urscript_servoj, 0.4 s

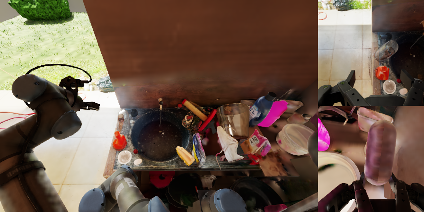R joints -152 -137 -52 -58 116 -66, 390 -1091 211, 54 -11 -83, 9 -98 19, 49. L joints -45 -52 -111 -84 71 40, 371 356 420, 48 2 -87, 0 -100 -2, 88. Camera -42 -2 911, 66 1 -75, 0 -100 -1
servoj([-2.6584, -2.3898, -0.9092, -1.0200, 2.0190, -1.1600]) # right
rq_move(112) # right
servoj([-0.7937, -0.9162, -1.9367, -1.4678, 1.2365, 0.7015]) # left
rq_move(0) # left

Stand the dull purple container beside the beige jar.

servoj([-2.4992, -2.4887, -0.7918, -1.1863, 2.0013, -1.0249]) # right
rq_move(228) # right
